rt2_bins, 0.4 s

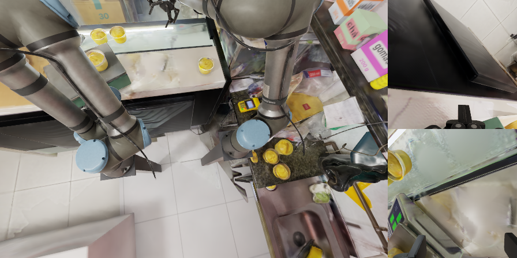R 666 25 201, -12 55 -83, -42 -79 -46, 87. L 305 459 19, 22 71 -67, -67 61 42, 0. Camera -113 -3 746, 29 -12 -95, -15 -99 7

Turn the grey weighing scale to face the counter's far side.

0 128 128 128 128 128 128 0 129 132 128 128 128 126 255
